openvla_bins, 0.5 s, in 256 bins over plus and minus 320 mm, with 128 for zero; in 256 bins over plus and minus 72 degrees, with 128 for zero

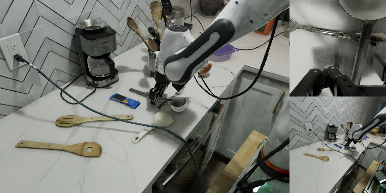R 53 10 976, -18 70 69, -55 51 -66, 57. Camera 614, 1 -79 -61

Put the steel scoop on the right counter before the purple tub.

128 127 127 128 128 128 0
